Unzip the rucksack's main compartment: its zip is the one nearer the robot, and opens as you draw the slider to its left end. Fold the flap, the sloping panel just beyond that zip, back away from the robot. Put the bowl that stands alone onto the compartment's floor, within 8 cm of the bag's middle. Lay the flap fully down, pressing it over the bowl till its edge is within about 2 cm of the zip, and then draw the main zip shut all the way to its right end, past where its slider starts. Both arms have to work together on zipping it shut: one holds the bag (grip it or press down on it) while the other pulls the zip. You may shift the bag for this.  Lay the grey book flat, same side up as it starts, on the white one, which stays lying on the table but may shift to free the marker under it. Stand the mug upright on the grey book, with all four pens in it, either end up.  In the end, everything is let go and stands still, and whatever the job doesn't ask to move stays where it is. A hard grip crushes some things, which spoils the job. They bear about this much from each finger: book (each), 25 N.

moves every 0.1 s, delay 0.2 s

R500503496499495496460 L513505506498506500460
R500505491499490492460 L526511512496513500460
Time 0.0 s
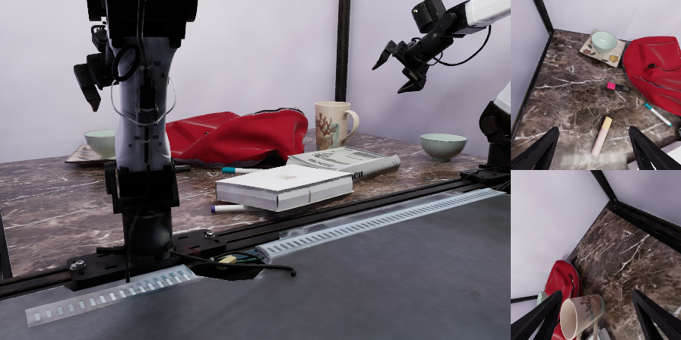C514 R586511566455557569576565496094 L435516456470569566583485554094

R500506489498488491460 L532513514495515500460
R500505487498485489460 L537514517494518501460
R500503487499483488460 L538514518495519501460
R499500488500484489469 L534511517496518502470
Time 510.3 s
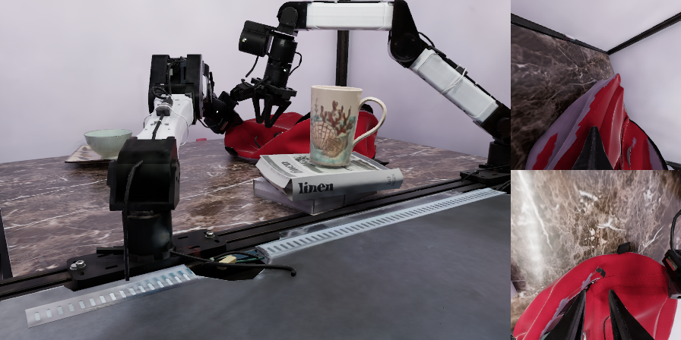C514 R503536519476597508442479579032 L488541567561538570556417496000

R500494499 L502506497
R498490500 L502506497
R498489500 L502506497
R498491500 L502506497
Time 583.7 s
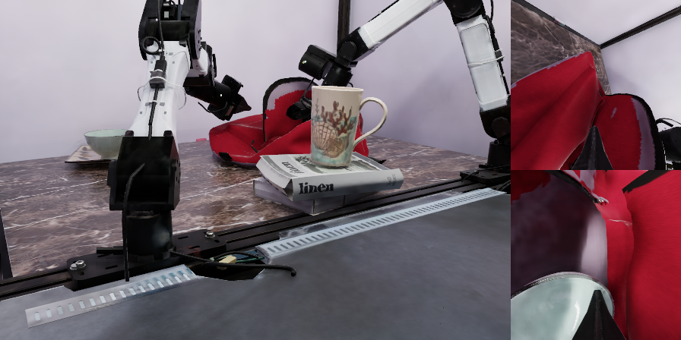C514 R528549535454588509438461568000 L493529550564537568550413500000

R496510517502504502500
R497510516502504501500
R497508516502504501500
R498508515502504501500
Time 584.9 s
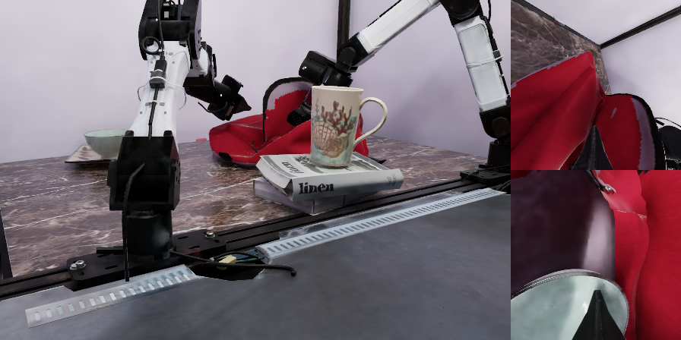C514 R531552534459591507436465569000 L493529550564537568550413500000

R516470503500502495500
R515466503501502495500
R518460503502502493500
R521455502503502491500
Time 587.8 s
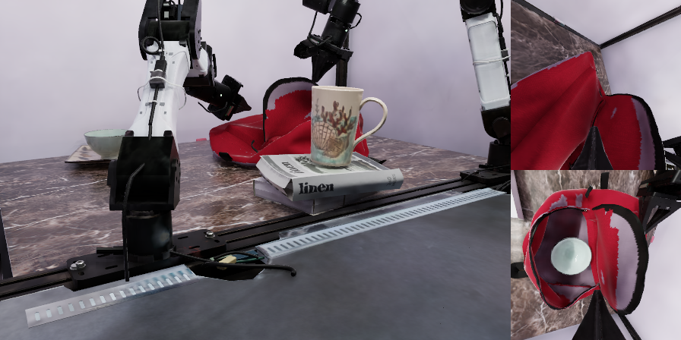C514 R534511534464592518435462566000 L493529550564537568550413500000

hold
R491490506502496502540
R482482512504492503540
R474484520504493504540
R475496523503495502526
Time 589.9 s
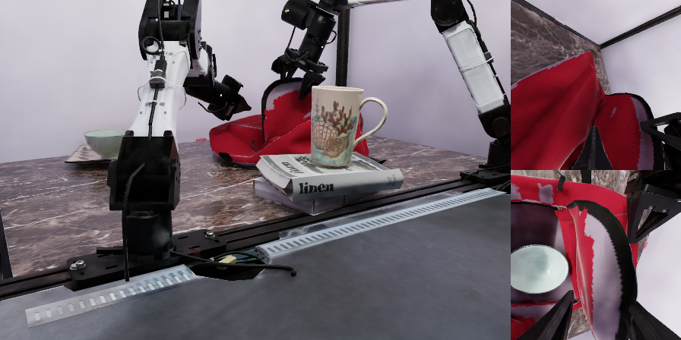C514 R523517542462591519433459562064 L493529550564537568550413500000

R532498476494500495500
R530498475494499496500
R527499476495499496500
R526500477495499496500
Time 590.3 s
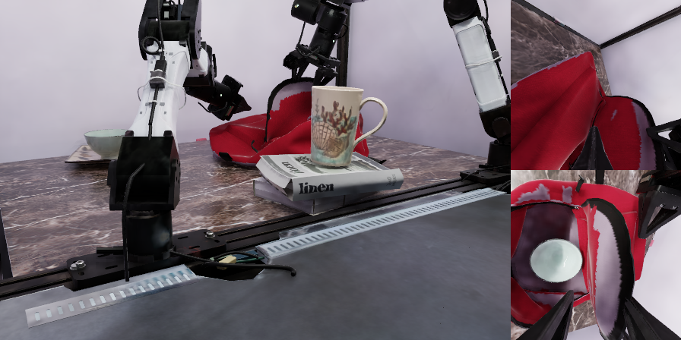C514 R529516538465592518432462563064 L493529550564537568550413500000

R526501478495499496500
R526503479495498496500
R519502487496498497500
R510500493497499498500
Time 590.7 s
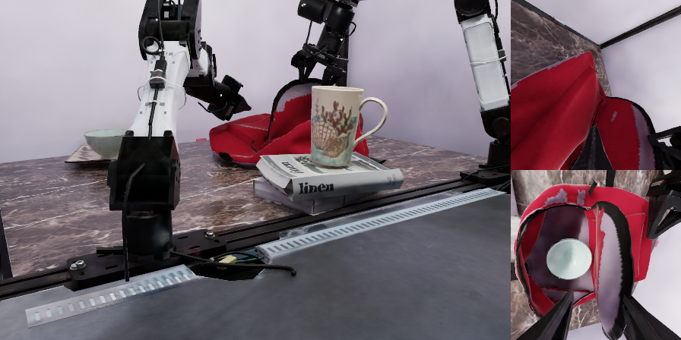C514 R534517534466593516431464563064 L493529550564537568550413500000

R504499498497499498500
R504499498497499498500
R502500500497499498500
R502504501497499498500
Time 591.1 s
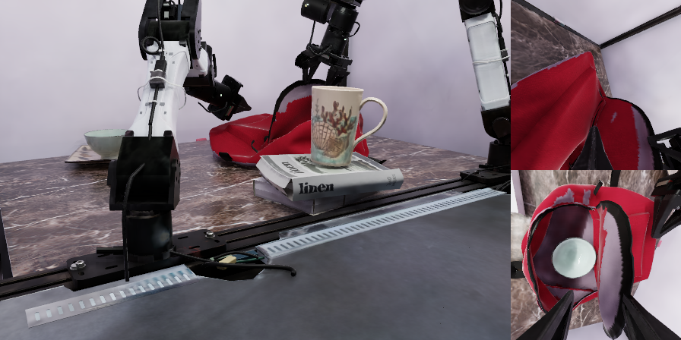C514 R534515534466592516431463563064 L493529550564537568550413500000

R501506502497499497500
R501505504497499497500
R500503505497499498500
R503504503497499498500
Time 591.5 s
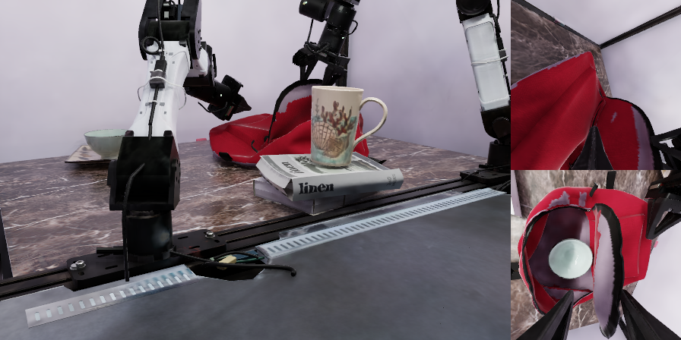C514 R532515535465592516431463562064 L493529550564537568550413500000

R506505500497499497500
R508505500497499497500
R508505500497499497500
R508505500497499497500
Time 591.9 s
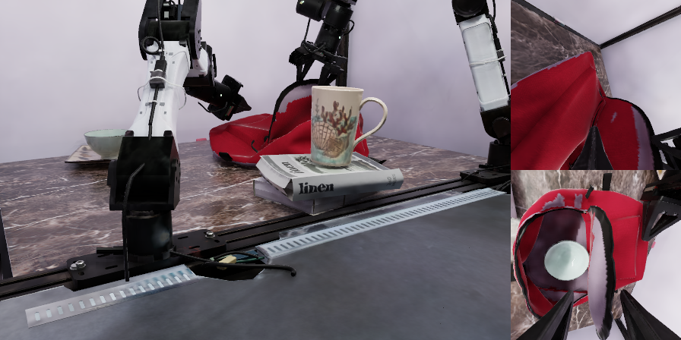C514 R531515535464592516432463563064 L493529550564537568550413500000

R508505500497499497500
R507505500497499497500
R505504499498499497500
R503503499
R501501499
hold
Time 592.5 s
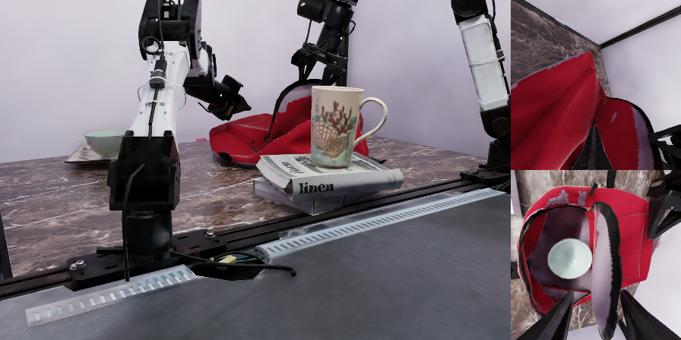C514 R533516535467594513430467563064 L493529550564537568550413500000

R499498500
R499498500
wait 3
R499499500500500501460
R499499500500500501460
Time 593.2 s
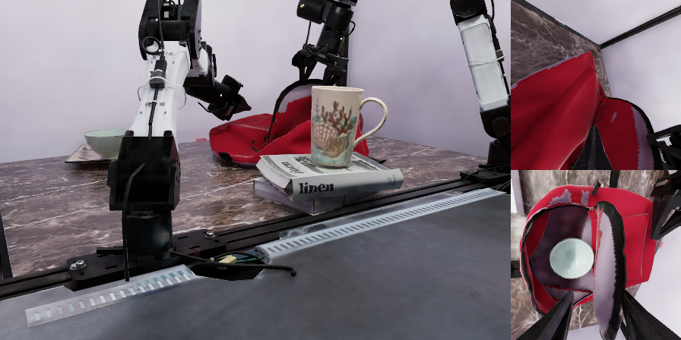C514 R533516535468594513430467563064 L493529550564537568550413500000

R499499500500500501460
R499499500500500501475
R499499500500500501482
R502501498500500500490
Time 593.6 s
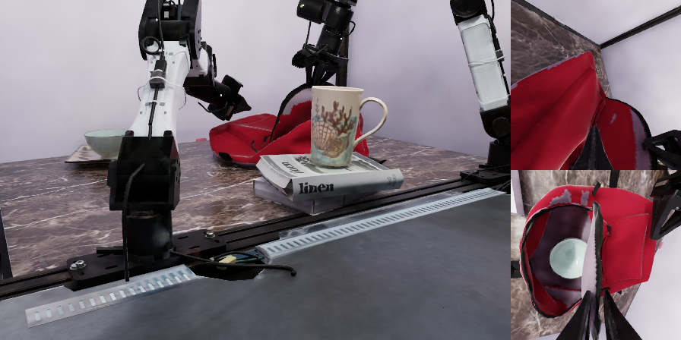C514 R532516536466593514430465563011 L493529550564537568550413500000

R503501498499500499490
R503501499500500499490
R503501499
R502501498
R503496500
R503492501501501500490
R494481506505503507490
R484471510509504514490
R482467511513505521490
R481463511517506528490
R486466506519507531491
R488467504519507532491
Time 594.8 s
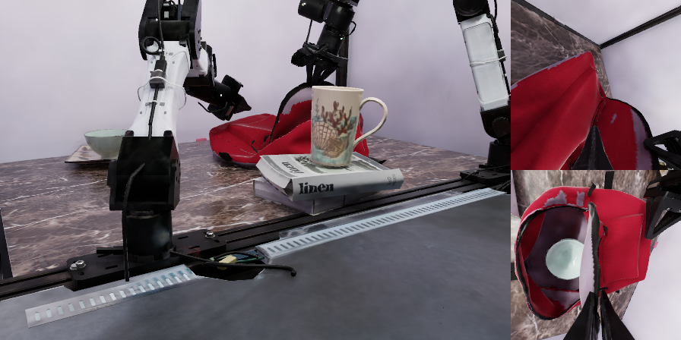C514 R533516535462591517432460562010 L493529550564537568550413500000

R492473502518507529491
R495478500516507526491
R496483499513506522491
R497486500510506518491
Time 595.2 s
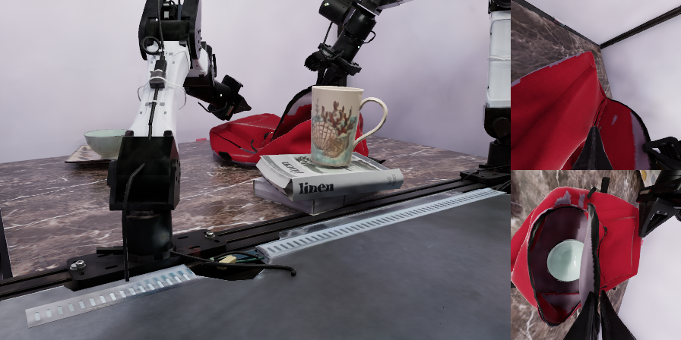C514 R538517531449582527440444557010 L493529550564537568550413500000

R497488500507506515491
R495488502505505512491
R496490501504505511491
R497492501503505510491
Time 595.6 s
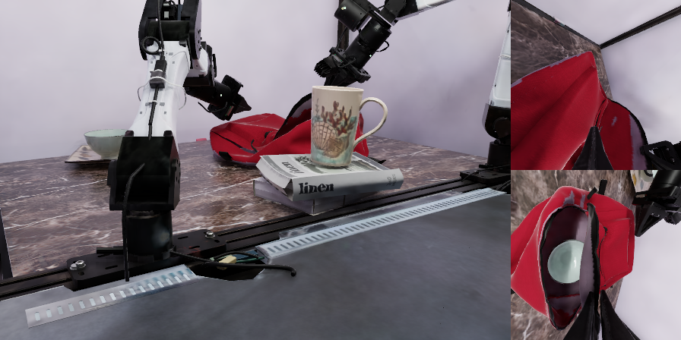C514 R541519529443576532445436553010 L493529550564537568550413500000

R498493500503505509491
R498494500502505508491
R498495500502505507491
R499497499502505507491
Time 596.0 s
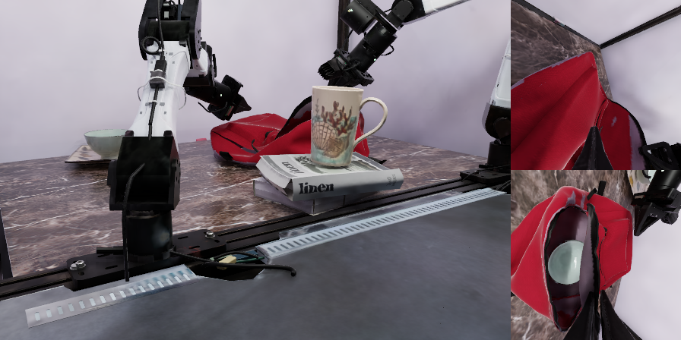C514 R542519528441573534447433552010 L493529550564537568550413500000

R500498498501505507491
R500498499501504506491
R498497500500504505491
R497497500500504504491
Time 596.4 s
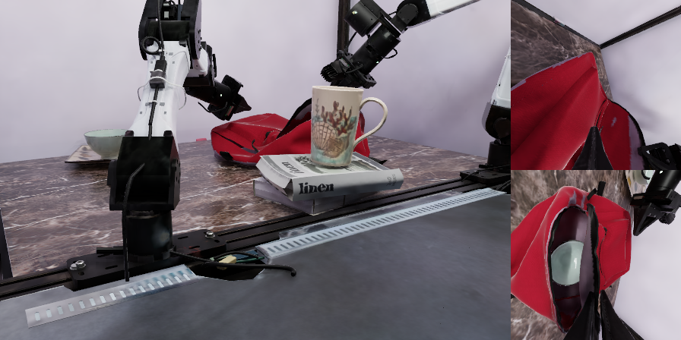C514 R543520528439571535448431551010 L493529550564537568550413500000

R496496501500504504491
R496496501500504504491
R496496501500504504491
R496496501500504504491
R497496501500504504491
R497496501500503504491
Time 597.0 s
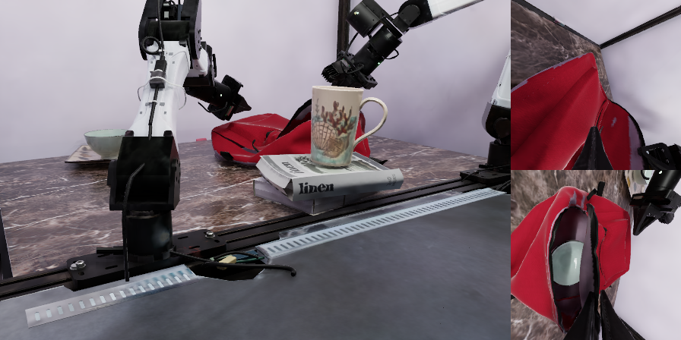C514 R543520527439571536449431551010 L493529550564537568550413500000

R497496502500503503491
R497496502500502503491
R497496502
R498496502
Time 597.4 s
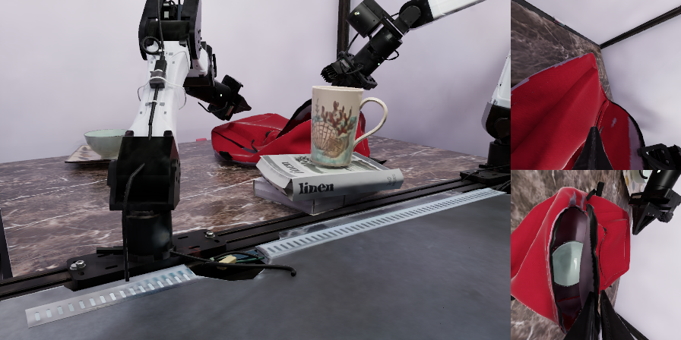C514 R543520527439570537451430552010 L493529550564537568550413500000

R498497502
R498497502
R498497502
R498493502
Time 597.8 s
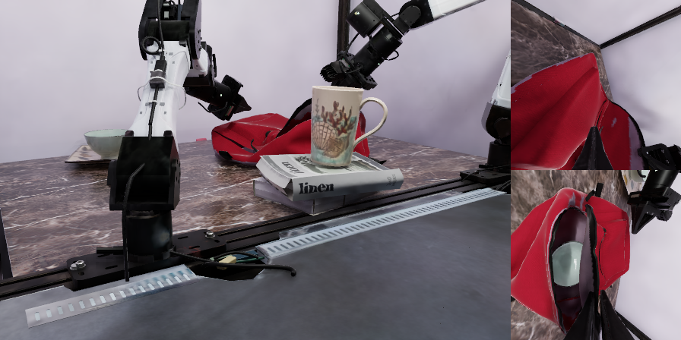C514 R543520527439570537452430553010 L493529550564537568550413500000

R498490502
R498490502
R498490502
R494484504504501508491
R490479506506503514491
R492481505507503515491
R494485503508503515491
R496487501508502514491
R497489500507502514491
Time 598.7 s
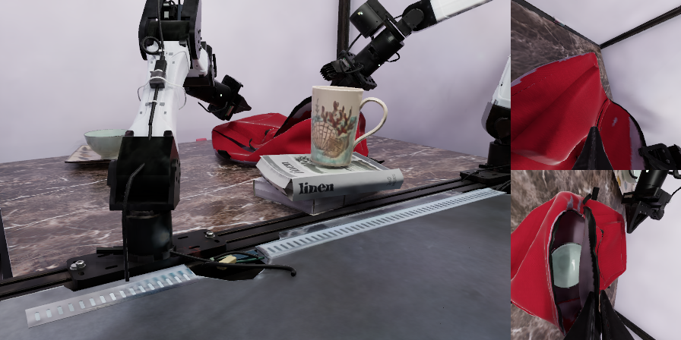C514 R543519527435565540458426552010 L493529550564537568550413500000

R497489500507502514491
R496490500506502514491
R498494499505502510491
R500497499503501507491
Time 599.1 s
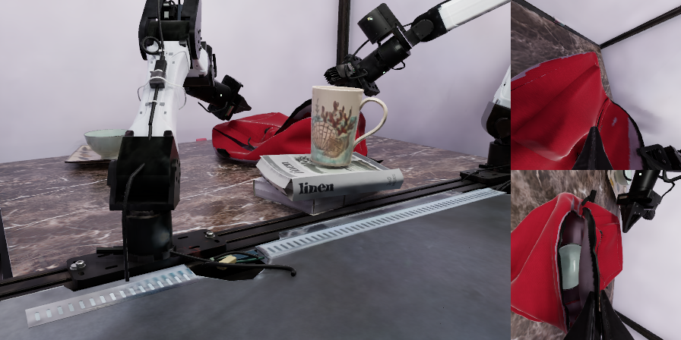C514 R544521526430557544465420548010 L493529550564537568550413500000

R501499498502501504491
R502501498501500502491
R503503497
R504505496
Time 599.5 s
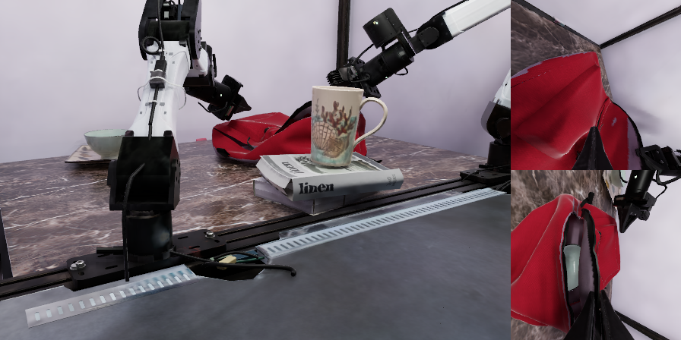C514 R544522526429554545467418547010 L493529550564537568550413500000

R504506496500500500491
R503506496
R502505497
R501506497
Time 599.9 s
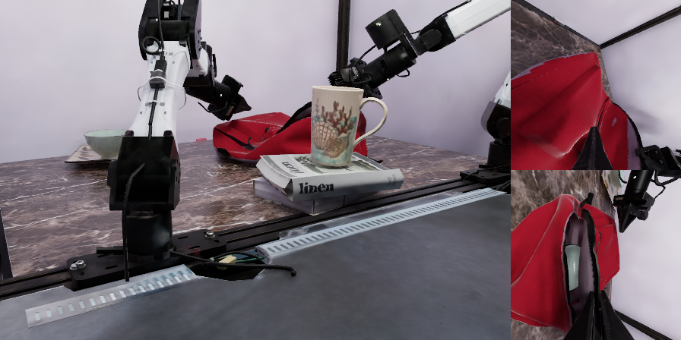C514 R545522526429553546468417547010 L493529550564537568550413500000

R501506497
R502508497
R502510497
R502509498499499499514
R502509498498499498510
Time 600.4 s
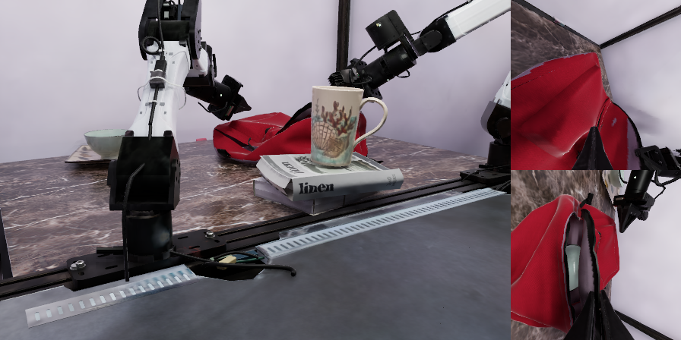C514 R545522525429553546469417546010 L493529550564537568550413500000

R502508498498499498509
R503508498500498496500
R503508498500498496500
R503509498501497495500
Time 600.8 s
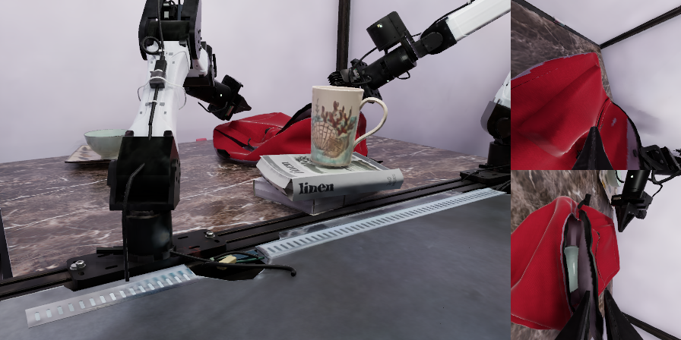C514 R545522525428552547472417548020 L493529550564537568550413500000

R503509498501497495500
R503508498501498495500
R503507499501498496500
R503506500501499496500
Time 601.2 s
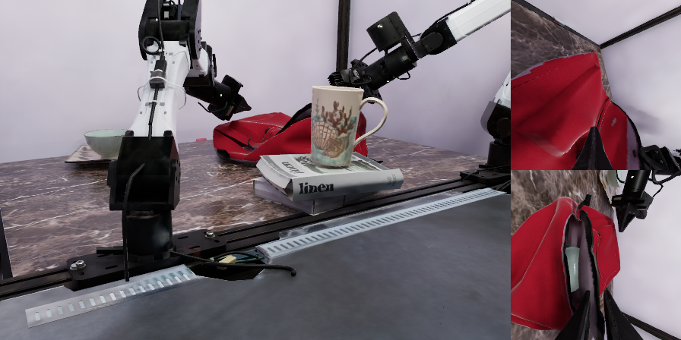C514 R545523525428552546471417548020 L493529550564537568550413500000

R502506500500499497500
R502504500
R501503500
R501503499
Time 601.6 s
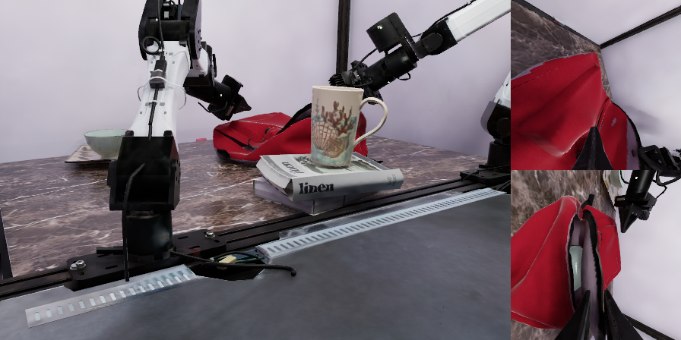C514 R545523525428553545469417547020 L493529550564537568550413500000

R500502500
R500502500
hold
hold
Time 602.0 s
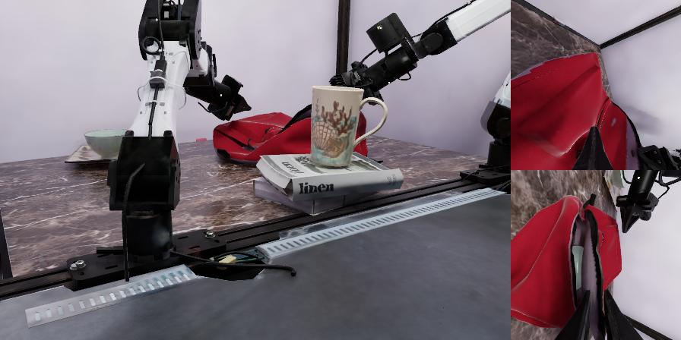C514 R545524525429554545468418547020 L493529550564537568550413500000

R507503498500501497500
R514504496499501494500
R518502495499501494500
R519497495499502495500
R523496492499502494500
R527498489498503492500
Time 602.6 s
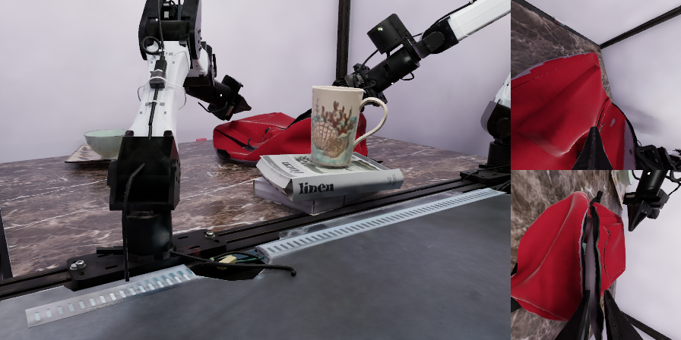C514 R550526523432559544462421549020 L493529550564537568550413500000

R533499485494503487500
R538499482490504482500
R533490484487505479500
R526481485485505478500
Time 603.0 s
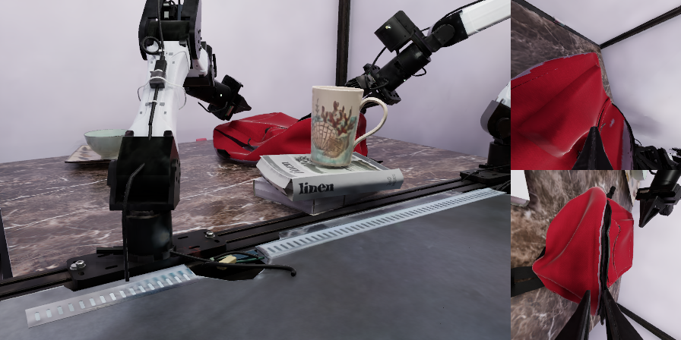C514 R558527520440569541454428552020 L493529550564537568550413500000

R507470490484504479500
R495468493483502479500
R484472502485502483500
R483479507488501488500
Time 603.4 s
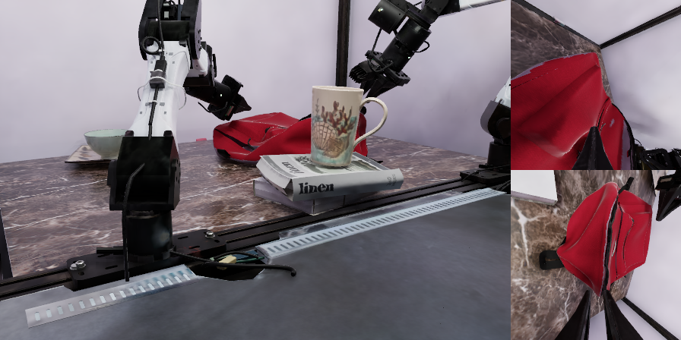C514 R558518517455583533442445561020 L493529550564537568550413500000

R486485510492502492500
R493490506494501495500
R491491506496500497500
R491492508497500497500
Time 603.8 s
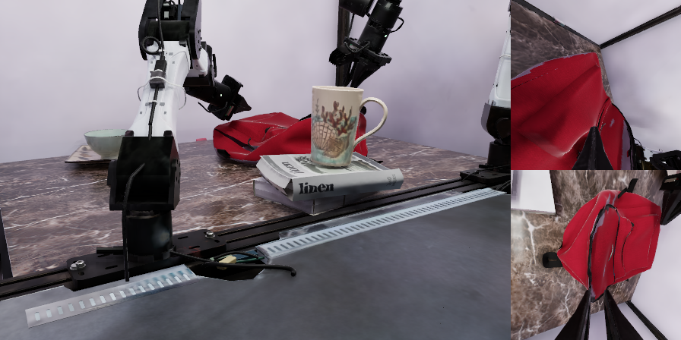C514 R552513520465590525439457567020 L493529550564537568550413500000

R488491510498500498500
R489492510
R492493508498500499500
R493492507
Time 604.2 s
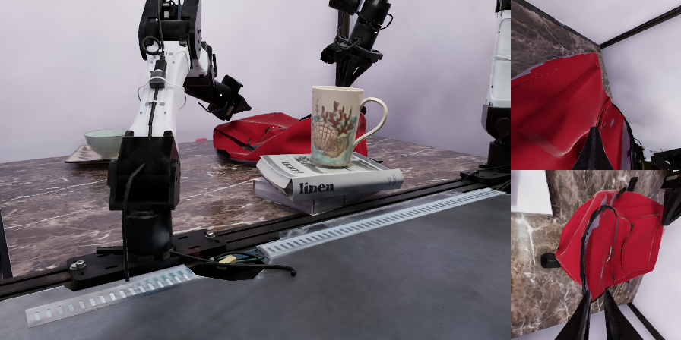C514 R548513523468592523438462568020 L493529550564537568550413500000

R492491507499500499500
R492492506
R493492506499500499500
R496493505
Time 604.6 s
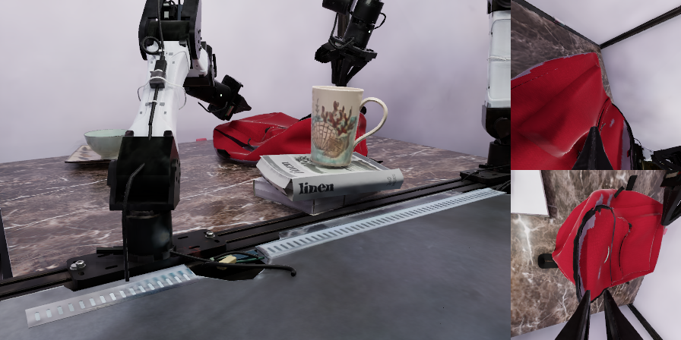C514 R546512525470593521437464569020 L493529550564537568550413500000

R498493504
R499493502
R499493502
R499494502
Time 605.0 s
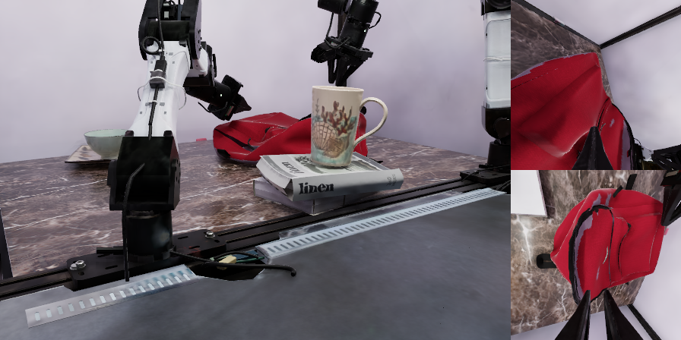C514 R545512525471593520437465569020 L493529550564537568550413500000

R500497501
hold
hold
hold
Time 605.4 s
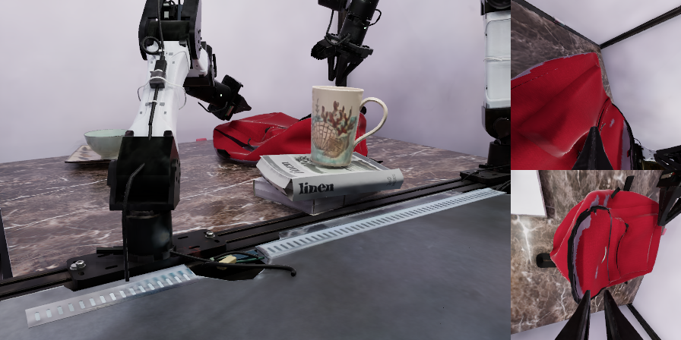C514 R545511526470593521437465569020 L493529550564537568550413500000

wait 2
L492506505496498500500
L484513510492496500500
L477514517491494499500
L473521520489493499500
